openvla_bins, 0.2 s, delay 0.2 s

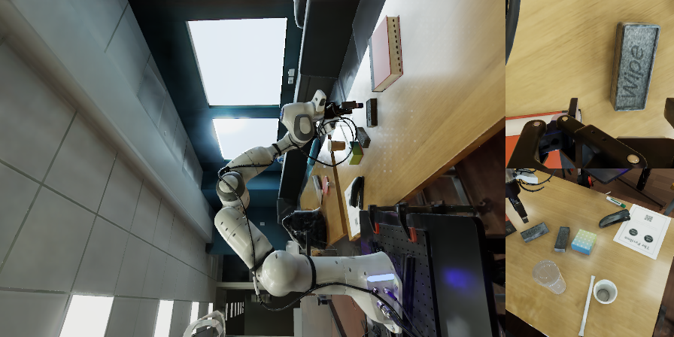R 465 -265 1085, 99 -9 10, -10 6 99, 88. Camera 514, -100 1 4

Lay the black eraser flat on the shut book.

129 132 135 130 134 126 255
